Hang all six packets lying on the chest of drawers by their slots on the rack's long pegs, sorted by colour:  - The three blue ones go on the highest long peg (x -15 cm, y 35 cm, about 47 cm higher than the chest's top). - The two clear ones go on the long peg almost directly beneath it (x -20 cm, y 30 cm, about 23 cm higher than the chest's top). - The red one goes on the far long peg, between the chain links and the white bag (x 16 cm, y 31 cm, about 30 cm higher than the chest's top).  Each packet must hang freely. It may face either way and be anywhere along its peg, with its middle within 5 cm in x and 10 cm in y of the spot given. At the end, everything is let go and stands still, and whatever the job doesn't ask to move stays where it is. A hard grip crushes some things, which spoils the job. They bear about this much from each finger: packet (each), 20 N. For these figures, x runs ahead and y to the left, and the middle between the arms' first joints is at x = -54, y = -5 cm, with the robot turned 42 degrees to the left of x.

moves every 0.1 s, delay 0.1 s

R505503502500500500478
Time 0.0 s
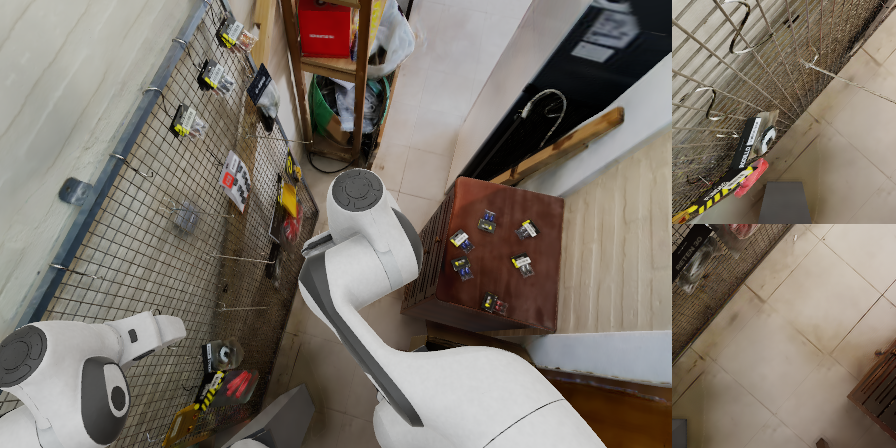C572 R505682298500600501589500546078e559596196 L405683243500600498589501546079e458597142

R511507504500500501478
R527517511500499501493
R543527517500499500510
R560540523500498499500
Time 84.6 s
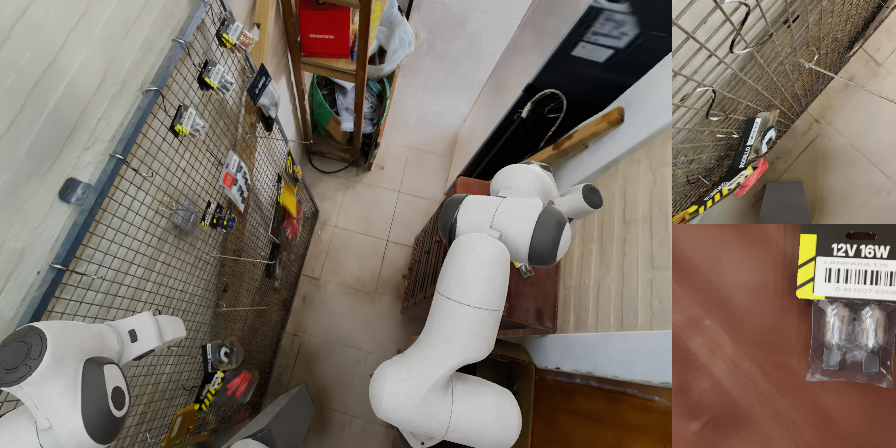C572 R650780341490599505553510416055e572655299 L405683243500600498589501546078e458597142

R526509502495501490500e499524504
R517506507497499492500e497519504
R511505510498497493500
R509504510498497494500
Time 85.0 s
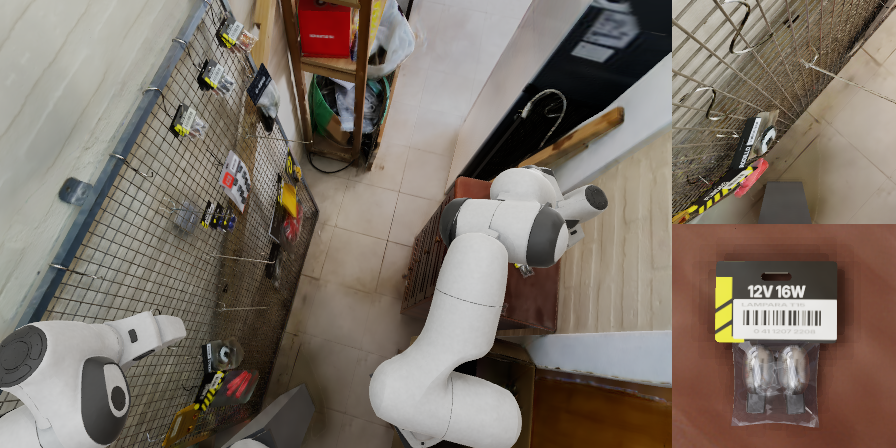C572 R657781338495600501549504413055e573659300 L405683243500600498589501546078e458597142

R508503510499497494500
R508503509499497494500
R507503509499496494500
R505503508499497495500
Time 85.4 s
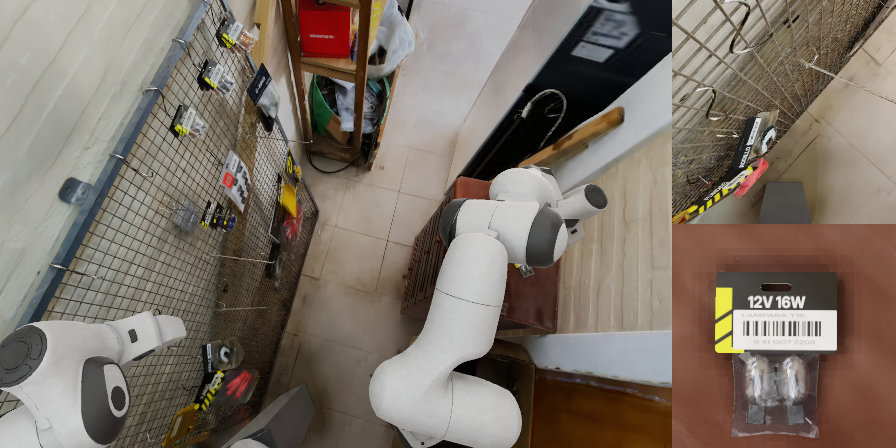C572 R658781339497600501550503413055e573660300 L405683243500600498589501546078e458597142

R503503506498497497500
R501502503
hold
hold
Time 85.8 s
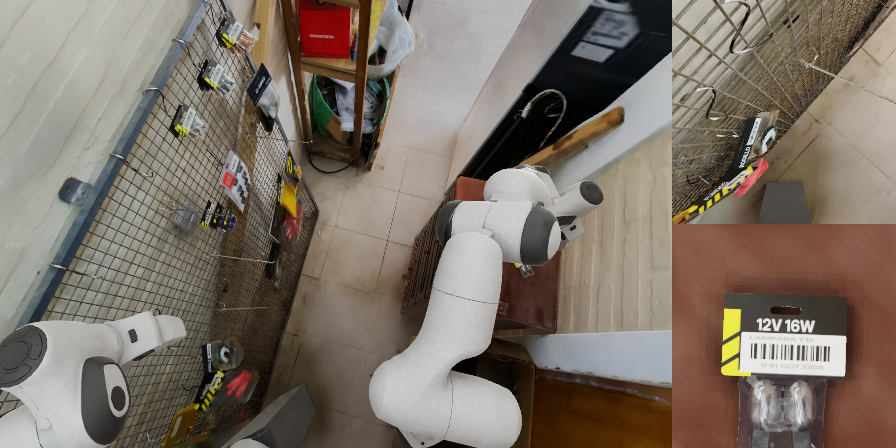C572 R659782341500600500553500415055e572662301 L405683243500600498589501546078e458597142

R500498498
R500498499
R499498499
R498499499
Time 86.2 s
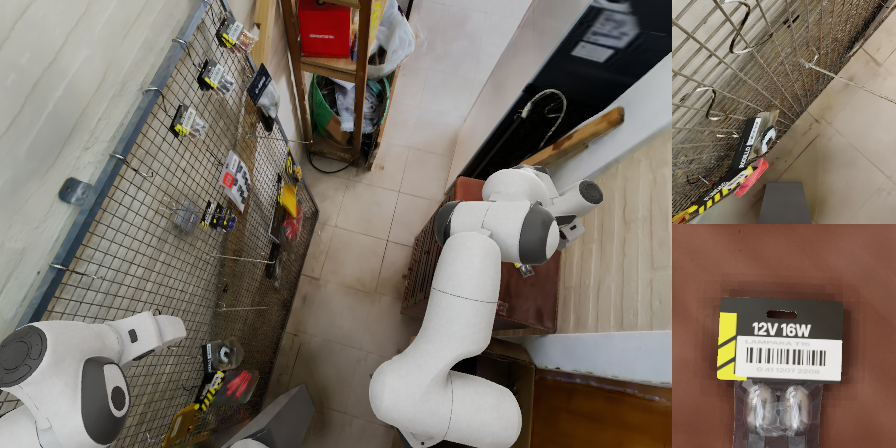C572 R659782341501600500552499415055e572663301 L405683243500600498589501546078e458597142

R498499499
R498499499
R498499499
R498499499
R498506500
R498512500501501501500
R499528502501503501500
R501543503501504500500
R504545505501503500500
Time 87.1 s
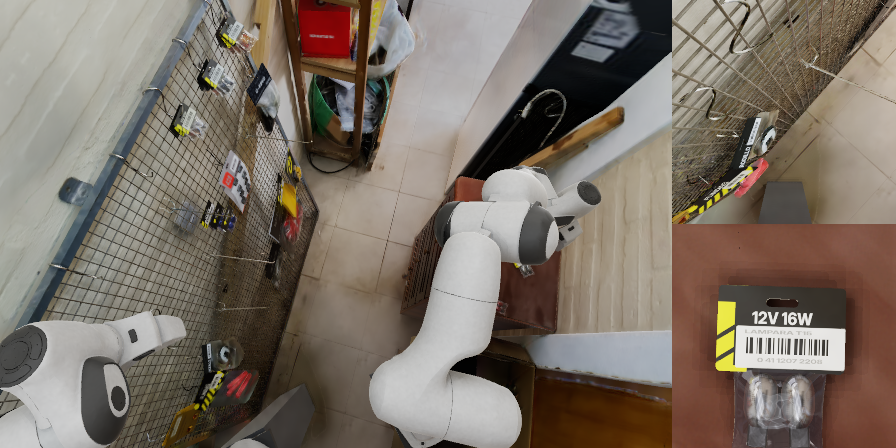C572 R658785340499600499551499414055e572664301 L405683243500600498589501546078e458597142

R507543506502503499500
R508530507502502498500
R508518508503501498500
R507509508503501498500
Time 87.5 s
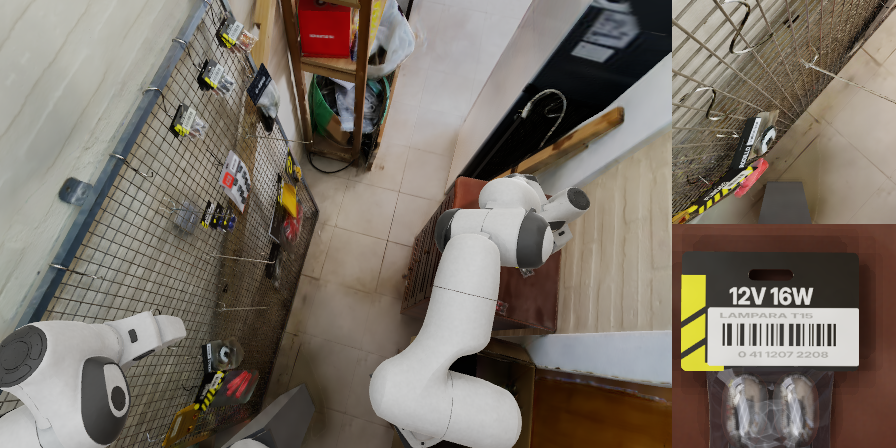C572 R657795340498600497549498413055e574672300 L405683243500600498589501546078e458597142

R506505508504501498500
R506504507504501498500
R505504506503501499500
R504505504
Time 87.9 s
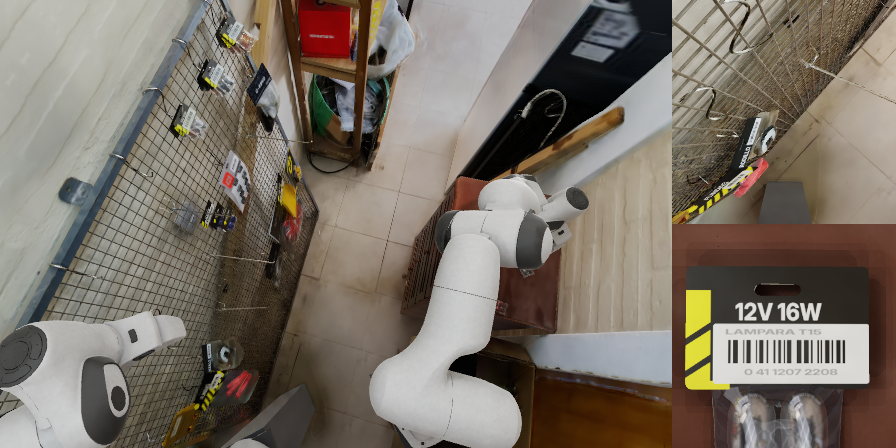C572 R658796341499600498549499413055e575674300 L405683243500600498589501546078e458597142

R503505502
R501503501
R500502501
hold
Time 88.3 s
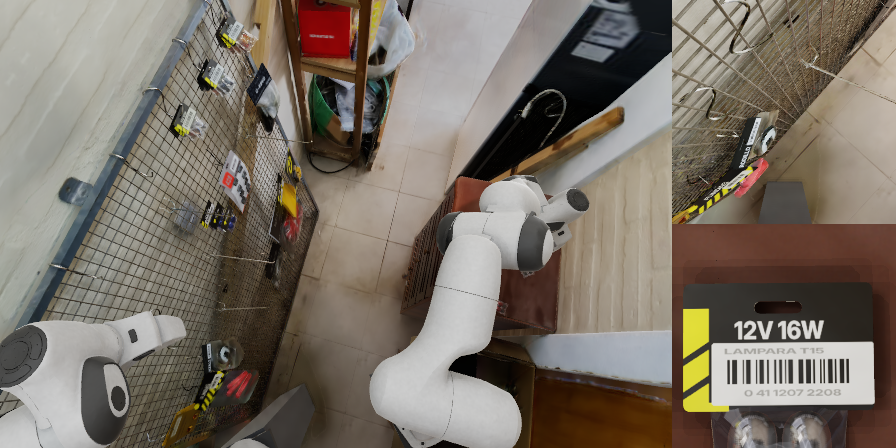C572 R659797342500600500548500412055e576675300 L405683243500600498589501546078e458597142

hold
hold
hold
hold
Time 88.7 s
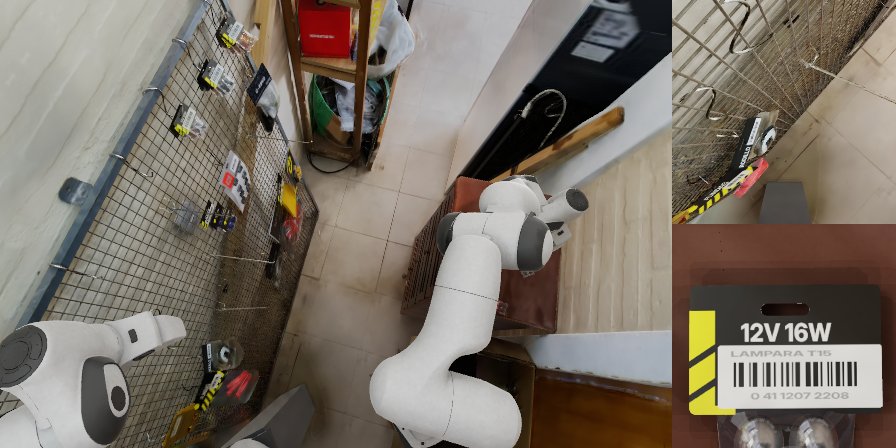C572 R659797342500600500548500412055e576676299 L405683243500600498589501546078e458597142

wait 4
R502503500
R505507502
R506512503
R507515503
R506517502
R505516503
R503514503
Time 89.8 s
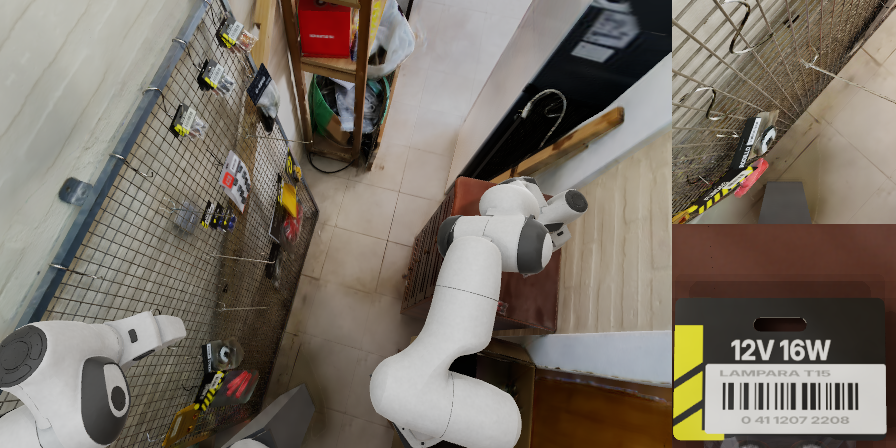C572 R661801342500600500549500413055e578679299 L405683243500600498589501546078e458597142

R502512504
R502512504e511508494
R501511503e511507494
R502508502
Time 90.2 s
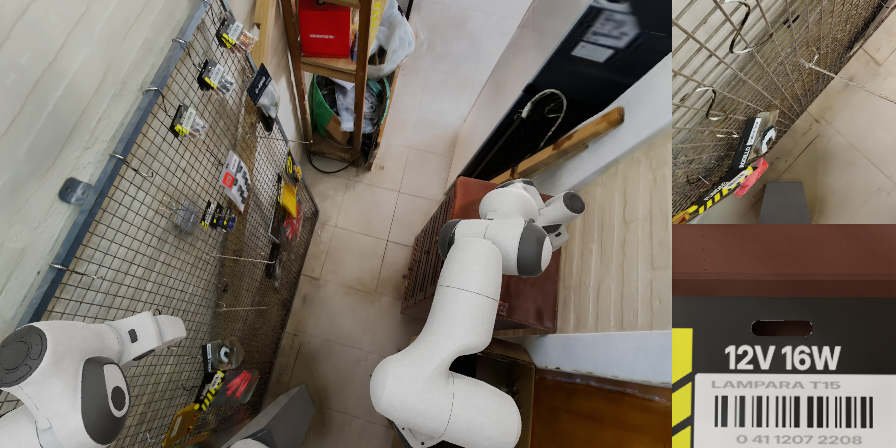C572 R661803343500600500549500413055e579681298 L405683243500600498589501546078e458597142

R503505501
R503503502
R503502502
R502502502
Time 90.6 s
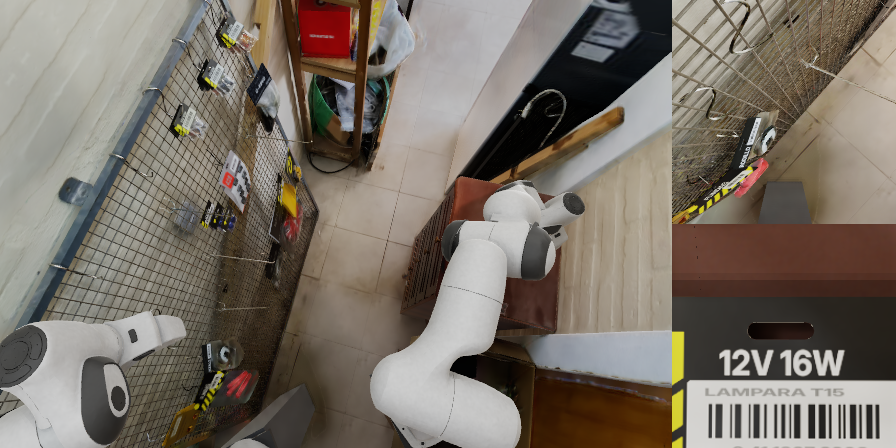C572 R661805343499600500549501413055e580682297 L405683243500600498589501546078e458597142

R501502501
R501501500500500499495
R500501499500499499495
R500500499500499500495
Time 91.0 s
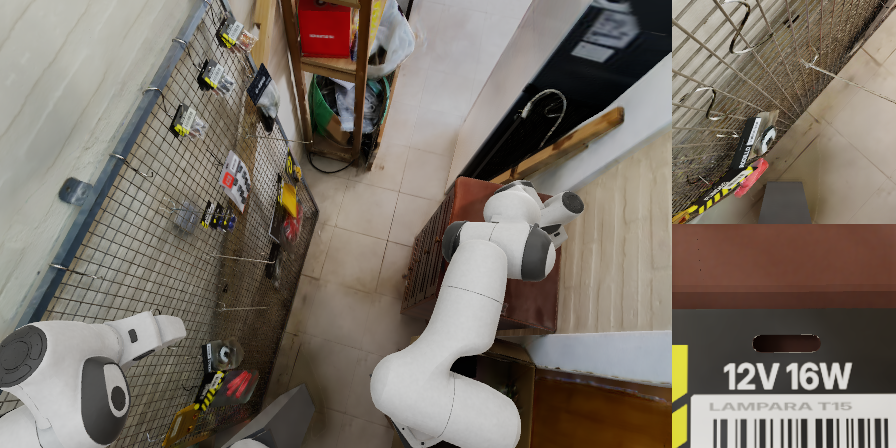C572 R661805343500600500548500412046e581683297 L405683243500600498589501546078e458597142

R500499499500499500495
R500499500500500500495
R500499500500500500496
hold
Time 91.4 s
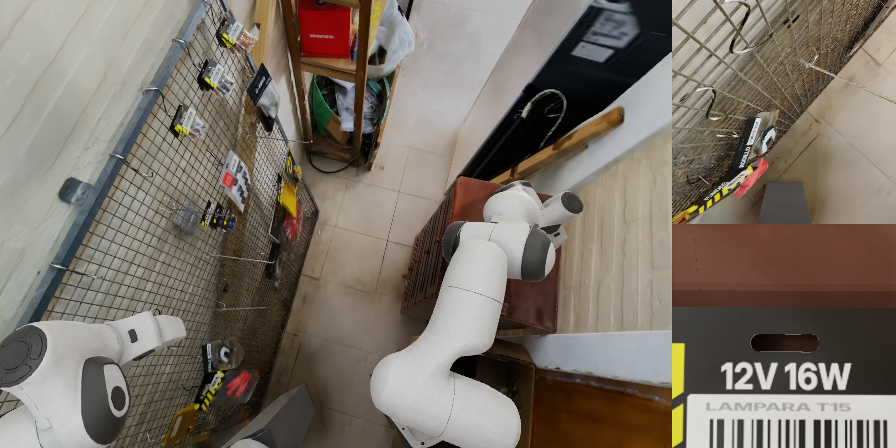C572 R661805343500600500548500413041e581683297 L405683243500600498589501546078e458597142

hold
R500499500500500500508
hold
hold
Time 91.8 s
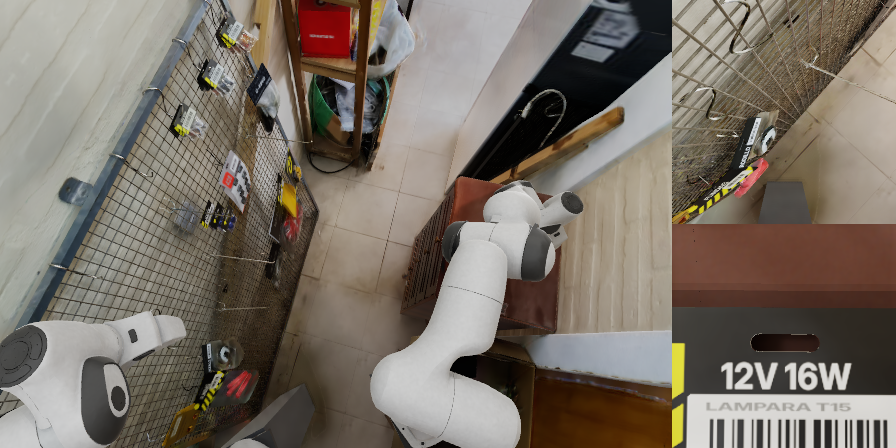C572 R661805343500600500548500413040e581682297 L405683243500600498589501546078e458597142

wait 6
R498492500
R497485500
R491466501500498500500
R484448500500496500500
R464437497500484500500
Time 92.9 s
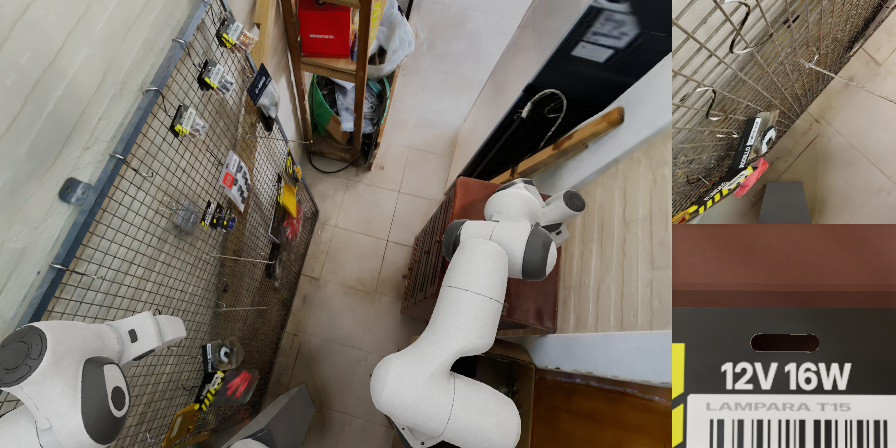C572 R662802345501600501549500413040e580679297 L405683243500600498589501546078e458597142

R444433494500472500500
R426444488500460499500
R413456483500453499500
R408466479500449500500
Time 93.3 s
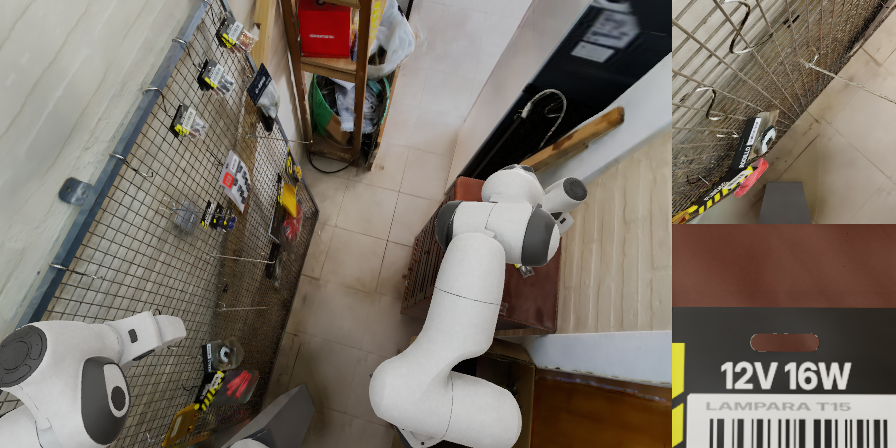C572 R652785347503600503571500430040e571662300 L405683243500600498589501546078e458597142

R408471476500447500500
R412470476501446501500
R416468477502446501500
R418467478502446501500
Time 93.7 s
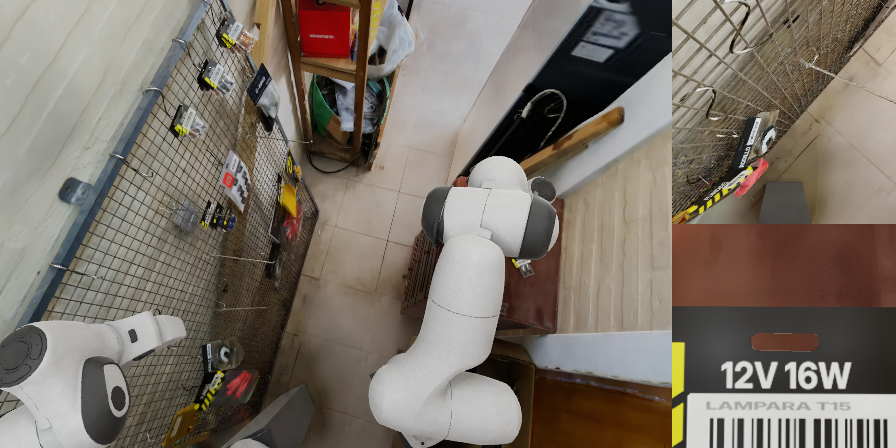C572 R624778345502600506599499483040e561643299 L405683243500600498589501546078e458597142

R420466478503446501500
R420467479502445502500
R421467479502445502500
R419468478503445503500
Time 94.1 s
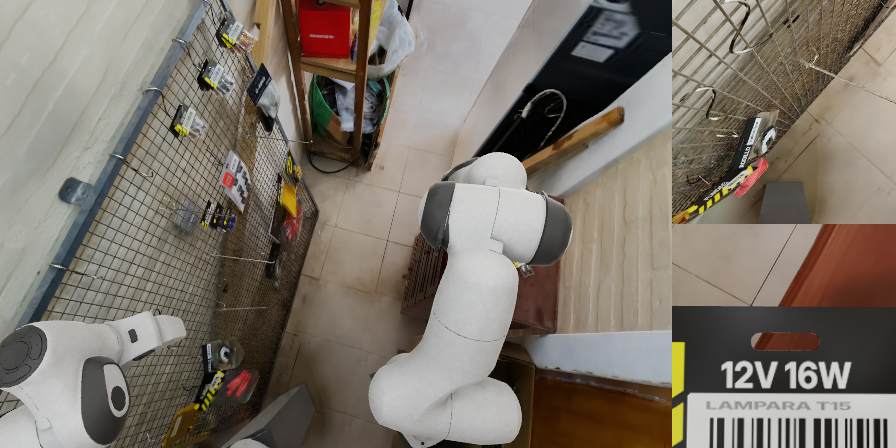C572 R604772343497600509595500531040e558630293 L405683243500600498589501546078e458597142

R418468477504445504500
R415469472506449506500
R415470469507453508500
R415471464508459511500
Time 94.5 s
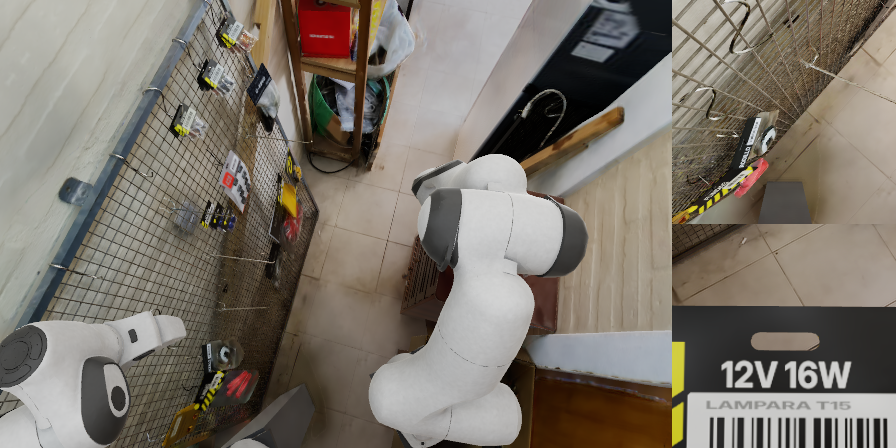C572 R578765340487599510565501576040e555619286 L405683243500600498589501546078e458597142

R417473461508465513500
R418476458508472516500
R419478456508477518500
R418481453507483521500
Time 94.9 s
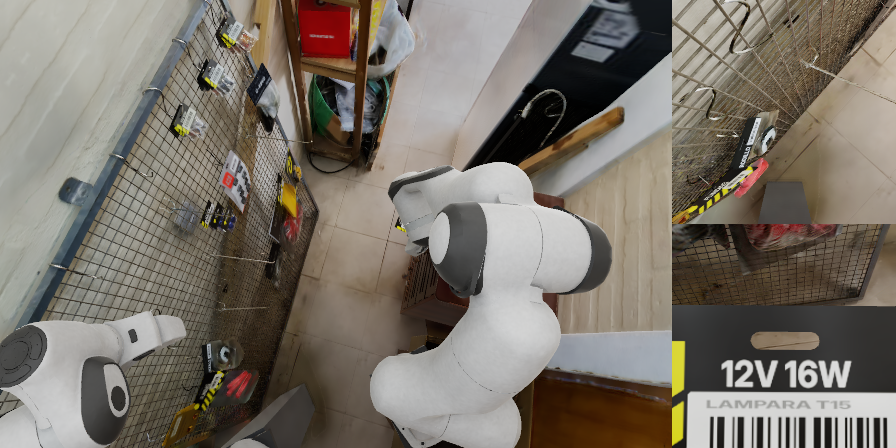C572 R551758332470595511535501594040e556611278 L405683243500600498589501546078e458597142

R419482453507487523500
R419483453507490524500
R420484454507493525500
R420485455507494526500
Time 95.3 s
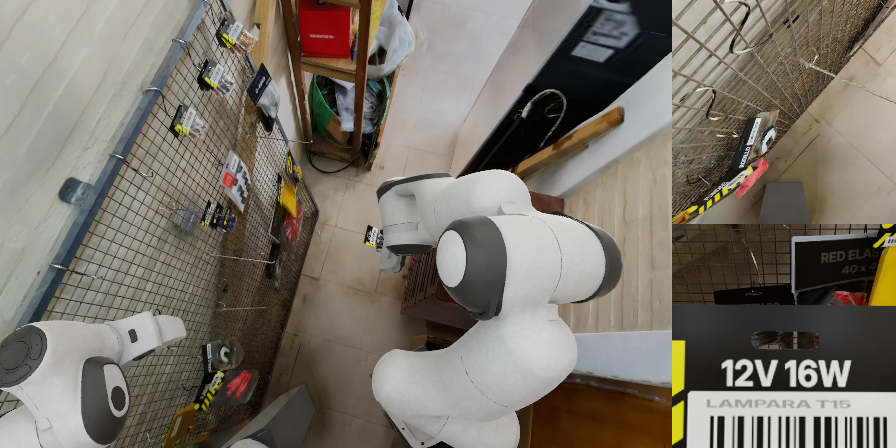C572 R521754318445583511522501598040e556607274 L405683243500600498589501546078e458597142

R420485456507495526500
R421488463506496524500
R422491470506497522500
R427496481505498519500
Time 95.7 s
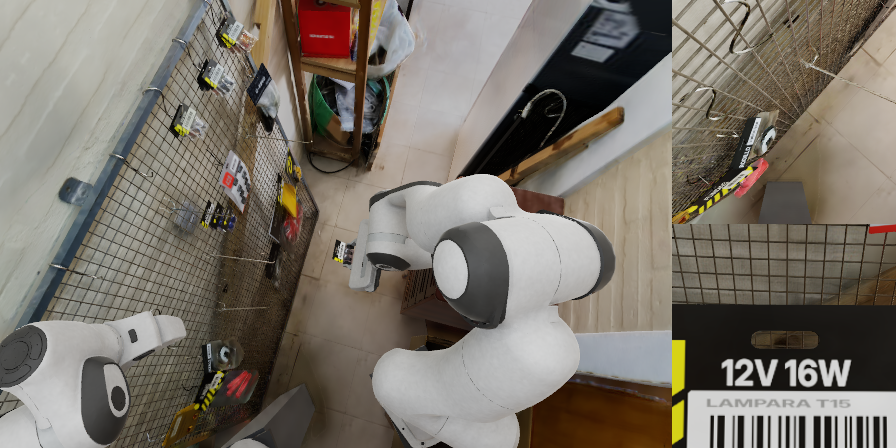C572 R500750308428568512517501598040e554607274 L405683243500600498589501546078e458597142

R429501488504499516500
R444504495502499512500
R457506499501500509500
R474506502501501506500
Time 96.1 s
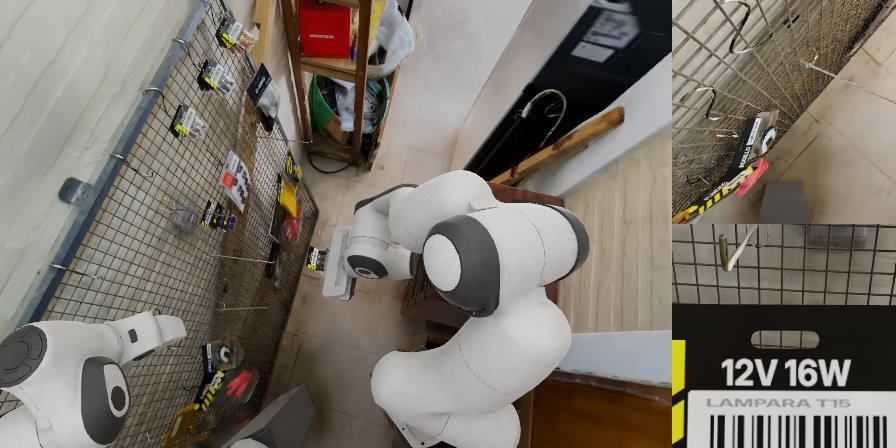C572 R481748303418556512515500599040e552610278 L405683243500600498589501546078e458597142

R485505501501501504500
R492504500
R494503499
R495502499
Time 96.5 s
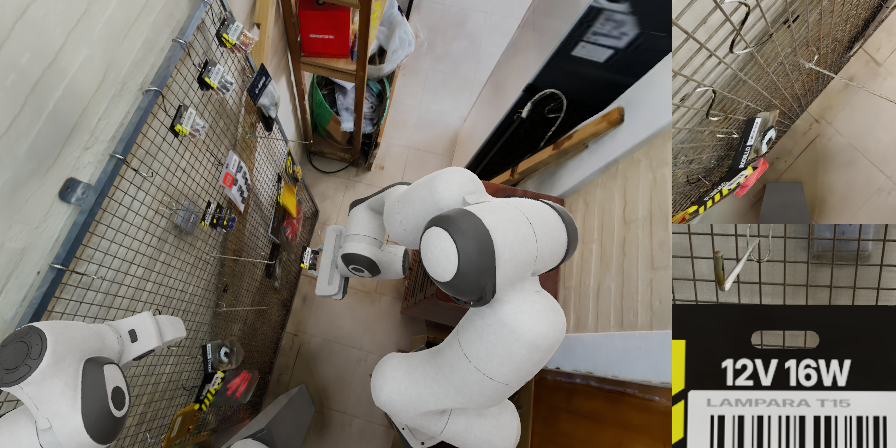C572 R477749304417554512515501599040e552613281 L405683243500600498589501546078e458597142

R495502499
R496502498
R497502499
R498502499
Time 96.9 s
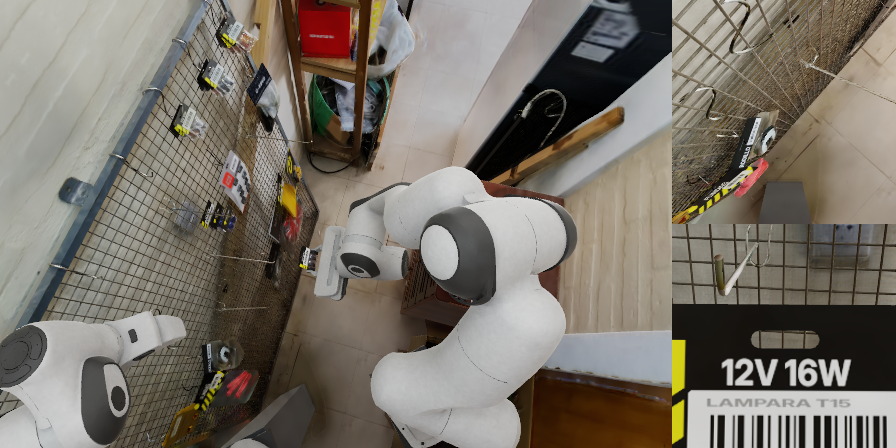C572 R476749304416553513515500599040e552614282 L405683243500600498589501546078e458597142

hold
hold
hold
hold
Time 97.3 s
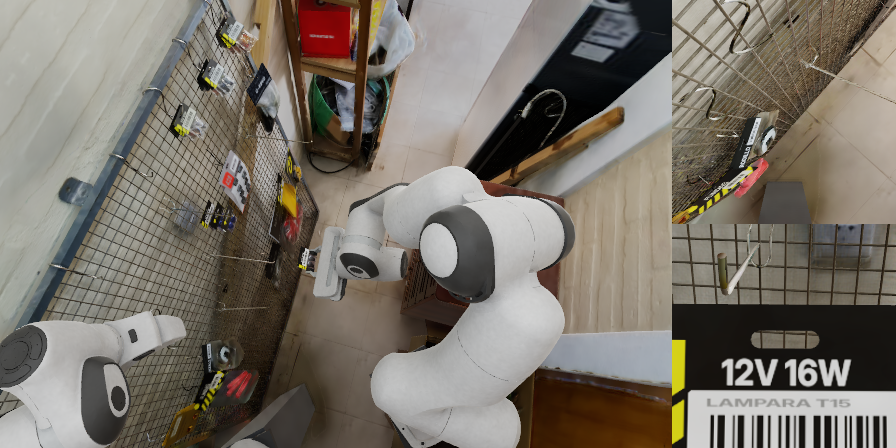C572 R476750304416552513515500599040e552614282 L405683243500600498589501546078e458597142

hold
R500498499500500497500
R498497498499500494500
R495494496498500485500
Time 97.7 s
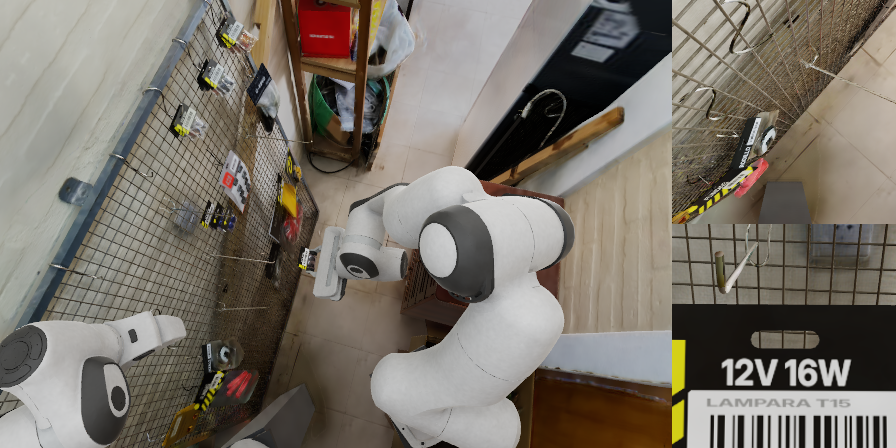C572 R475750304416553514516500599040e550614282 L405683243500600498589501546078e458597142

R493491494496499477500
R487484491495498467500
R484477489494499461500
R483474490494500462500
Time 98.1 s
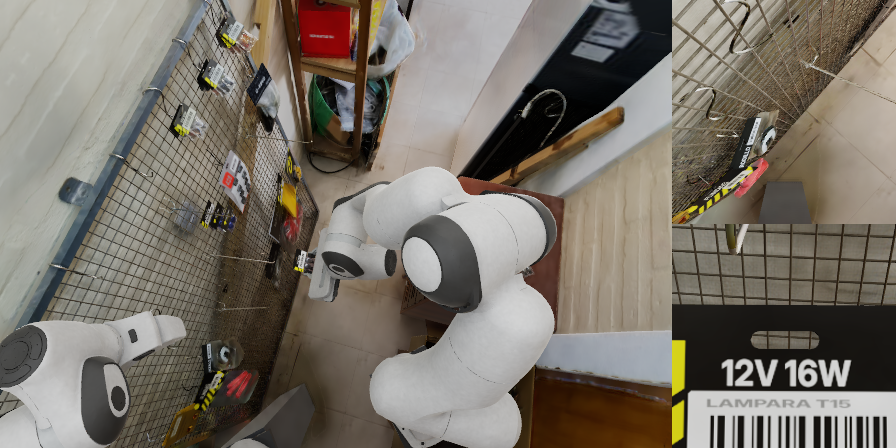C572 R473750301434574509515501599040e541611279 L405683243500600498589501546078e458597142

R484474491495501465500
R491479496497502474500
R497487499497503481500
R504493503498504489500
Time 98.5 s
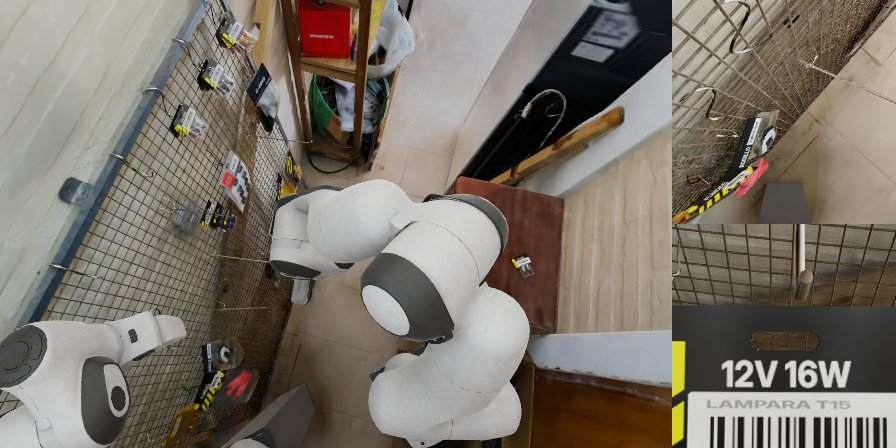C572 R468744297457590506512500599040e529608274 L405683243500600498589501546078e458597142

R507498504498504493500
R506500504498503496500
R505500503498503497500
R504499503499503498500
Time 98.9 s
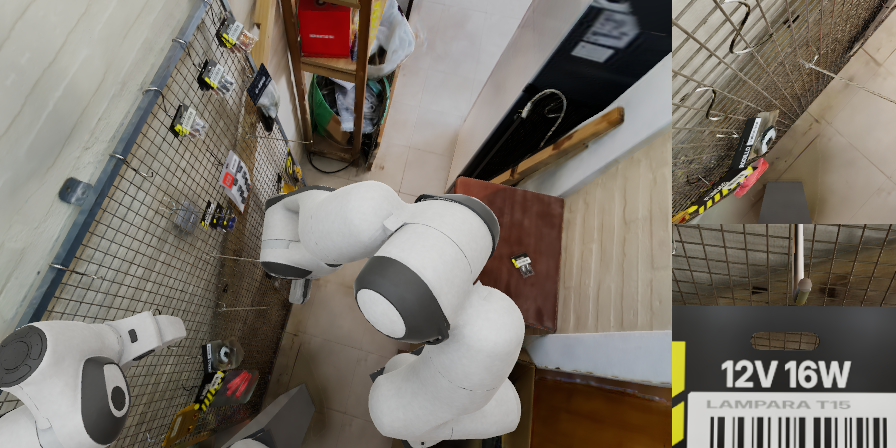C572 R468744298462592506513499599040e528609274 L405683243500600498589501546078e458597142

R504498503499503498500
R503498503
R502498502
hold
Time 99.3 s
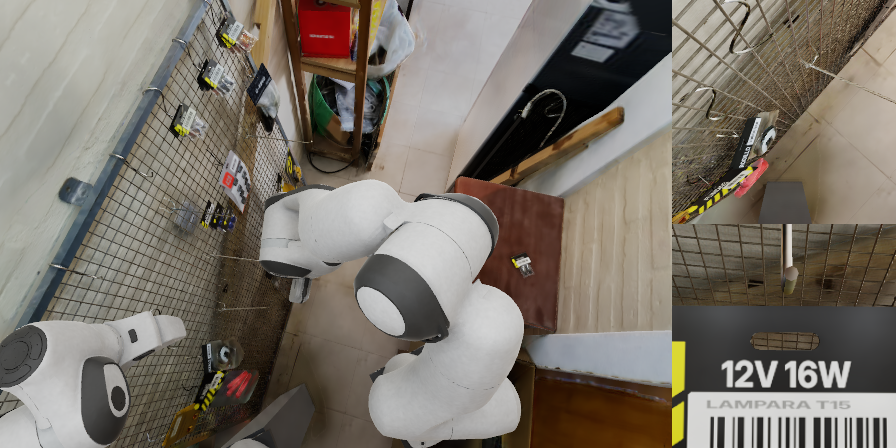C572 R469743298464593506516500599040e528609274 L405683243500600498589501546078e458597142

hold
hold
hold
hold
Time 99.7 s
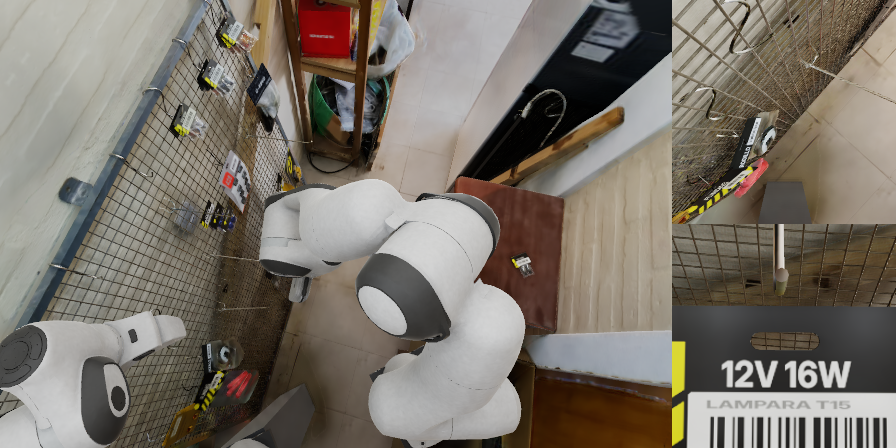C572 R469743299464593506516500599040e528609274 L405683243500600498589501546078e458597142

hold
hold
R499500500
R497498500
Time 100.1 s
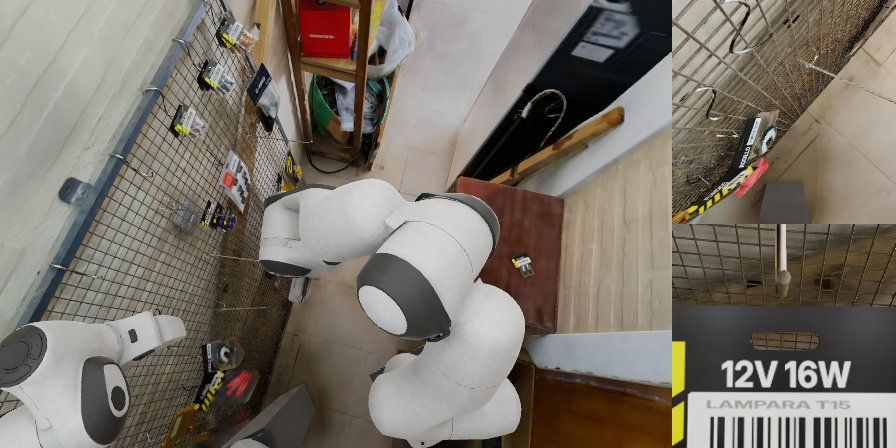C572 R469743298464593506516500599040e528609274 L405683243500600498589501546078e458597142

R494498501
R491498502
R490500503
R489502503
R490504502
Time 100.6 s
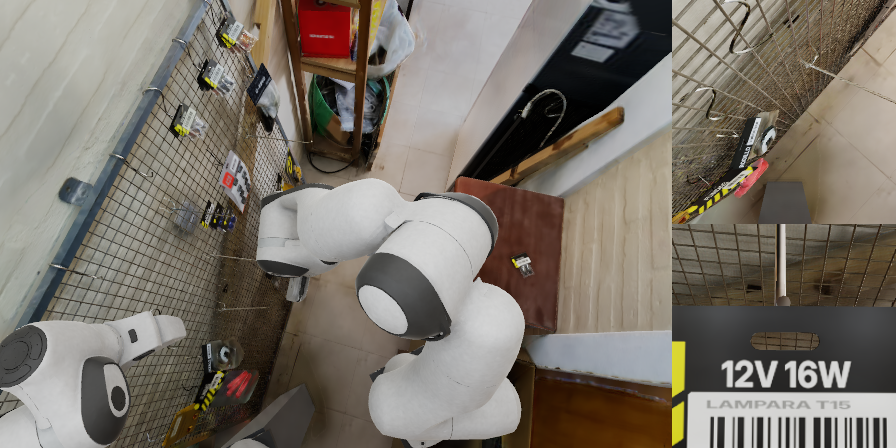C572 R467742299463593506516500599040e528609275 L405683243500600498589501546078e458597142

R490505501
R492505501
R495504501
R497503501
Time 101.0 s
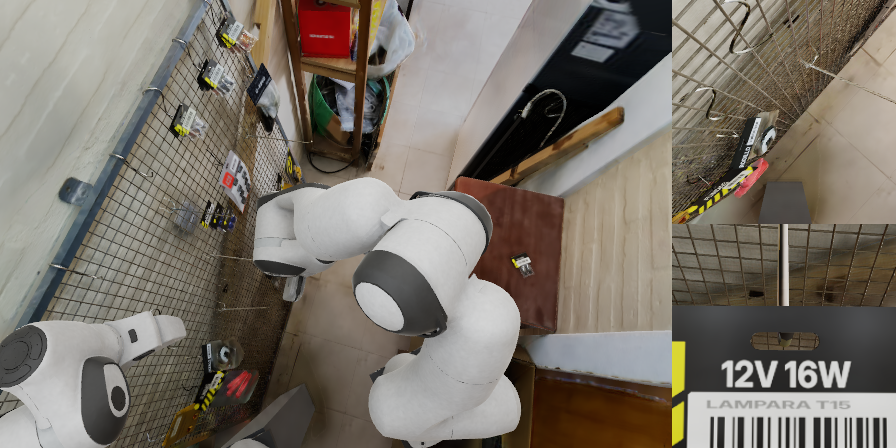C572 R465743299463593505516501599040e527610275 L405683243500600498589501546078e458597142

R499502502
R499502502
R499502502
R498502501
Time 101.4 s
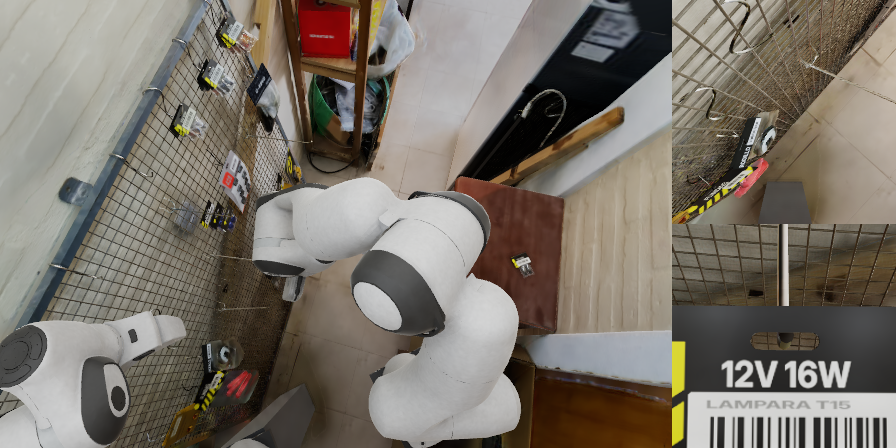C572 R465743299463593505516501599040e526611276 L405683243500600498589501546078e458597142

hold
hold
hold
hold
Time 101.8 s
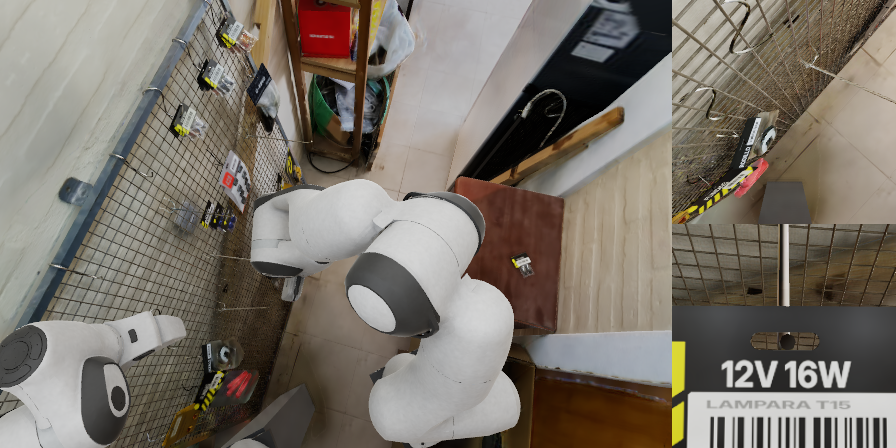C572 R464744299464593506516500599040e525611275 L405683243500600498589501546078e458597142

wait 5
R499500500
R498501500
R497502500
R496503500
R496503500
R495503500
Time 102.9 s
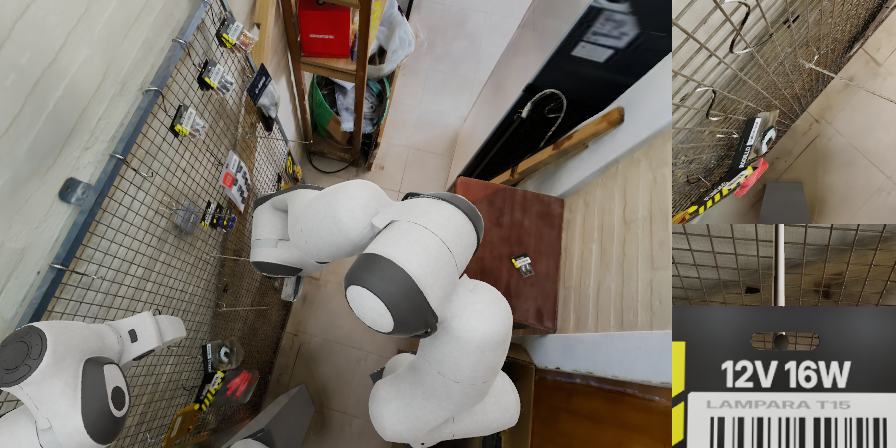C572 R464744299464593506516500599040e524611275 L405683243500600498589501546078e458597142

R495504500
R496505500
R497506500
R497507499
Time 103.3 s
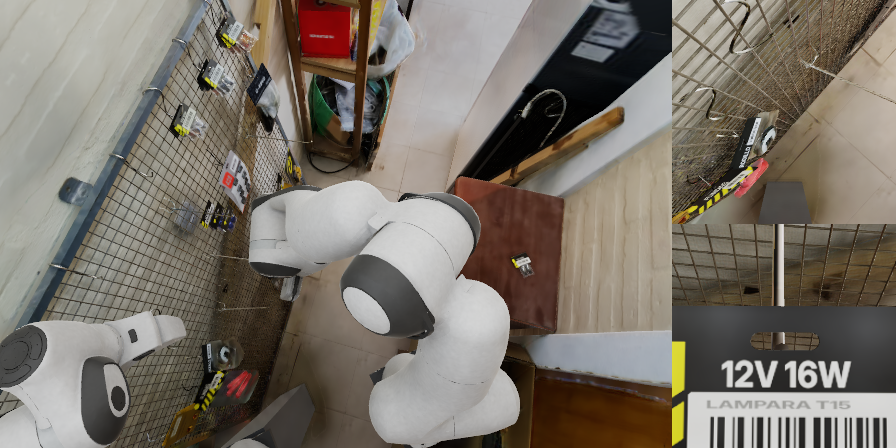C572 R463745300465593506516500599040e523611275 L405683243500600498589501546078e458597142

R497508499
R497509499
R496510499500500503500
R495511499500500507500
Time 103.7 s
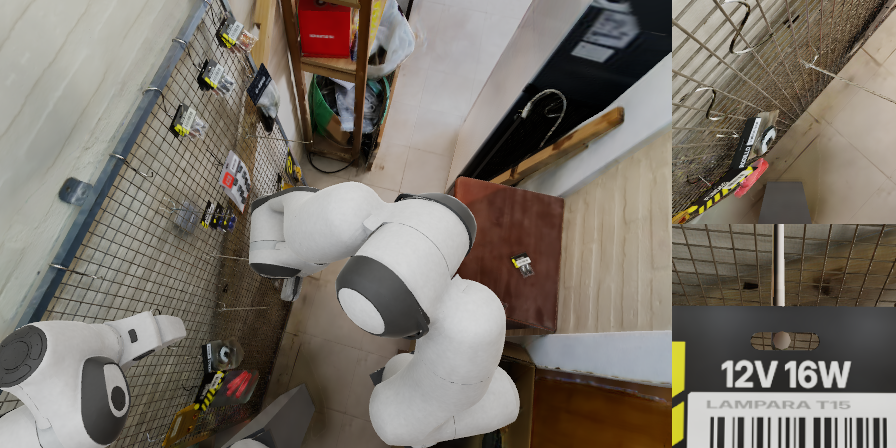C572 R463746300465594506516499599040e521611275 L405683243500600498589501546078e458597142

R494512499501500511500
R494512499502499515500
R496511497503499518500
R496507497504499520500
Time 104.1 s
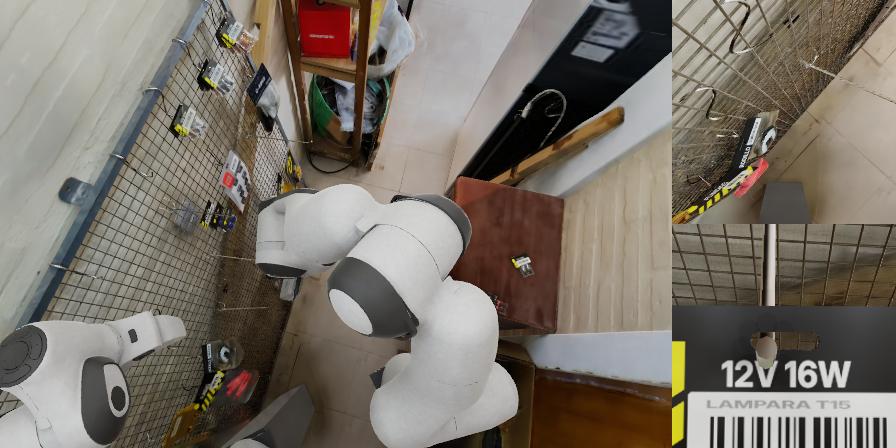C572 R461750300456589506517501599040e520612275 L405683243500600498589501546078e458597142

R496504497505499521500
R496503497506499521500
R496503498506499522500
R495502498507500522500
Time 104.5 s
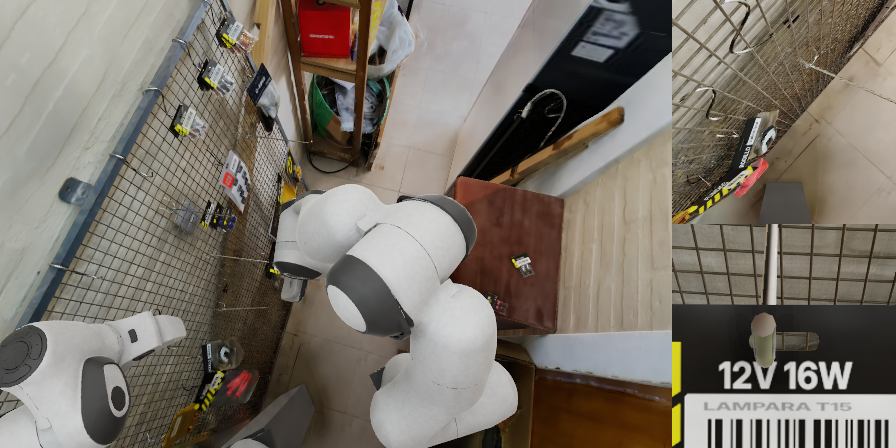C572 R458754300436577508516502599040e520612275 L405683243500600498589501546078e458597142

R494502499507500522500
R497501500505500516500
R500501501504501510500
R501500501503501506500
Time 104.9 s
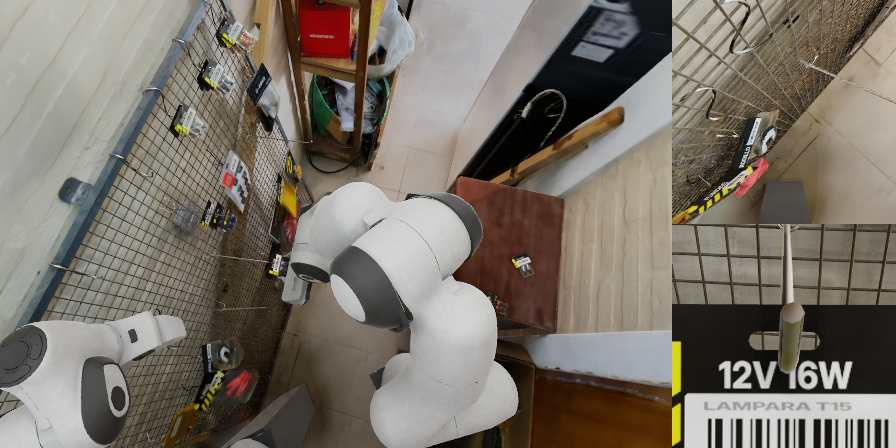C572 R456754300425565510516502599040e522613277 L405683243500600498589501546078e458597142

R501499500503500504500
R501498500503500503500
R501498500503500503500
R502499500503500502500
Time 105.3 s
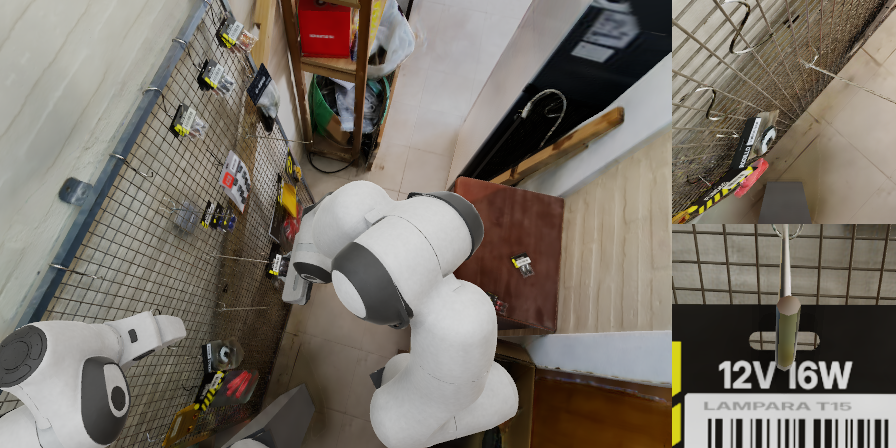C572 R456754300423563511515502599040e522614278 L405683243500600498589501546078e458597142

R502499500
hold
hold
hold
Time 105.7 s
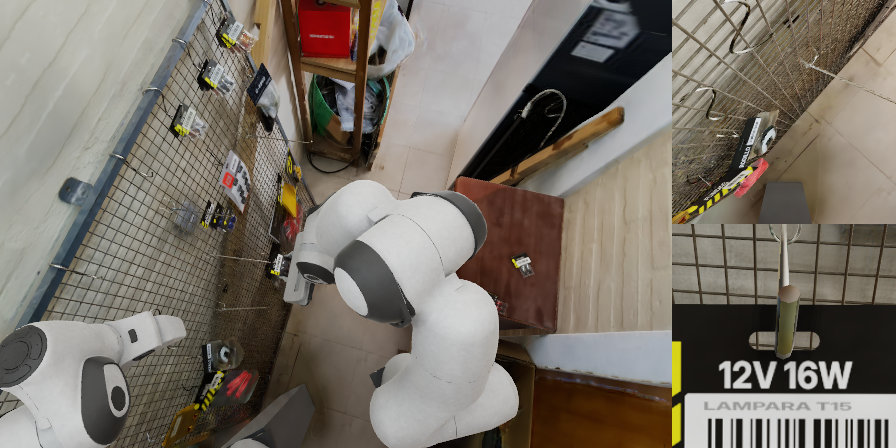C572 R457754300423562512515499599040e523614278 L405683243500600498589501546078e458597142

hold
hold
hold
hold
hold
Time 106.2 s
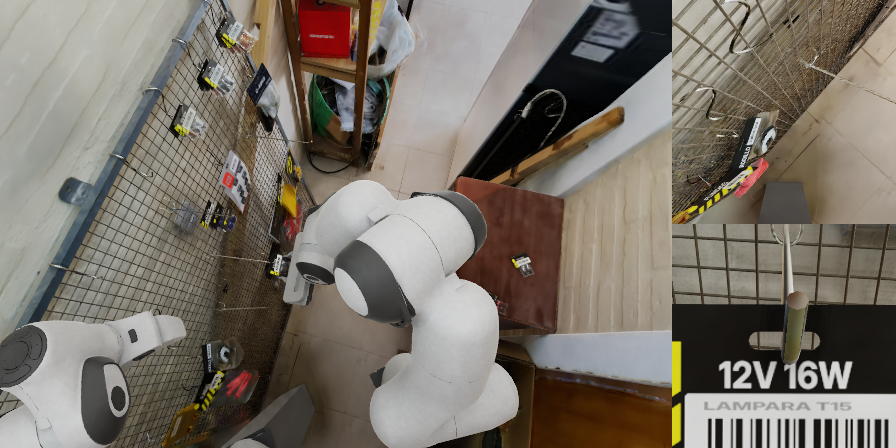C572 R456754300422562512515500599040e523614278 L405683243500600498589501546078e458597142

hold
R497502502500500504500
R493504502501500508500
R489506503502500513500
R486507503503500517500
R483507504503500518500
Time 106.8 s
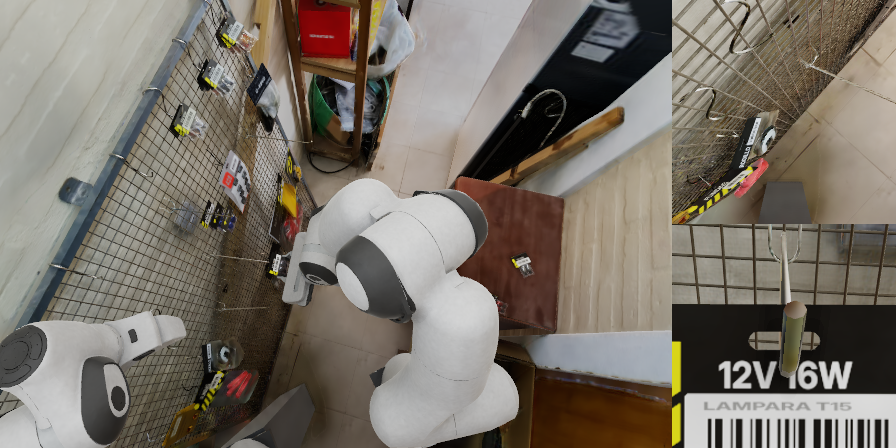C572 R454754300417554514517500599040e524616280 L405683243500600498589501546078e458597142

R481507504502499517500
R480506504502498515500
R477506505502498513500
R476506506502497512500
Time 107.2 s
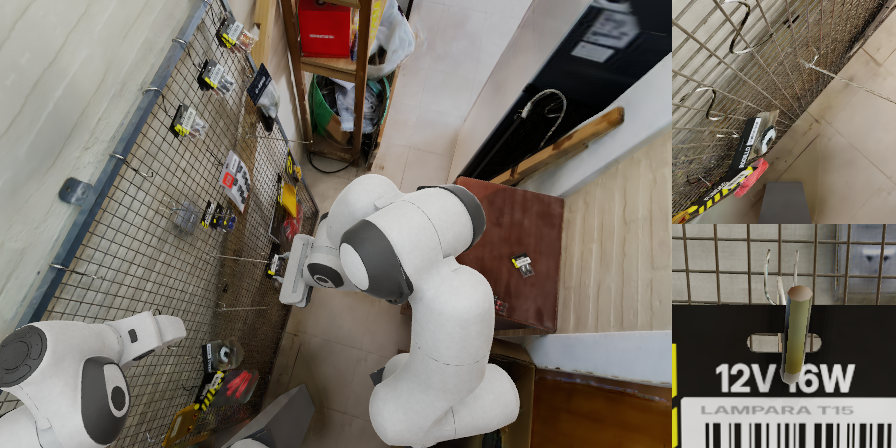C572 R451755301411542516518500598040e525621285 L405683243500600498589501546078e458597142

R476506506502497511500
R478506505502497508500
R481506505501498505500
R486505503501497503500
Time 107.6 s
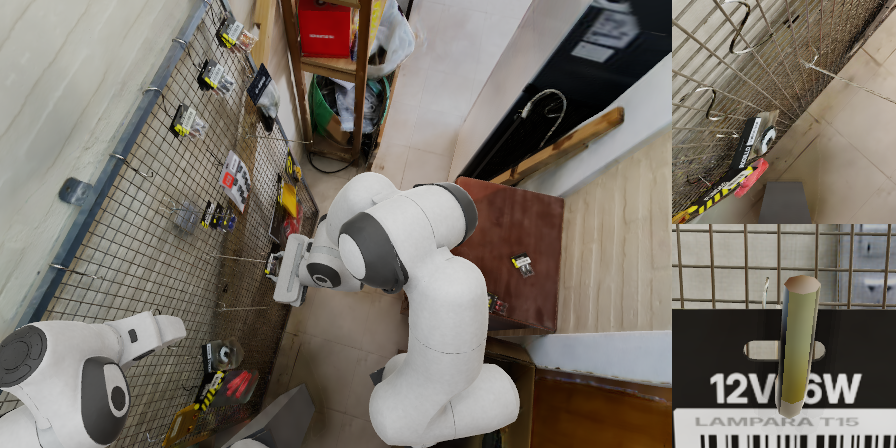C572 R445756302407533517518500598040e525625289 L405683243500600498589501546078e458597142

R490505501500497502500
R492504499500497501500
R493504498500497501500
R494504498500497501500
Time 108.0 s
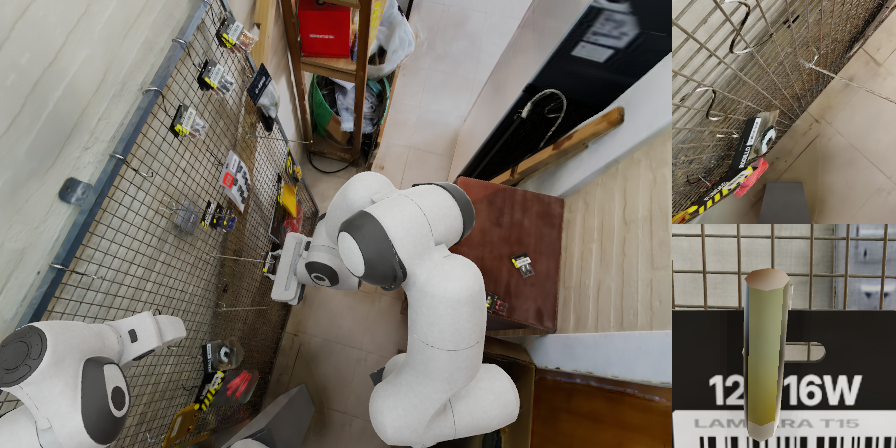C572 R444756303407532517518500598040e524627290 L405683243500600498589501546078e458597142

R494504498500497501500
R494504498
R496504498
R499503499
R502503500
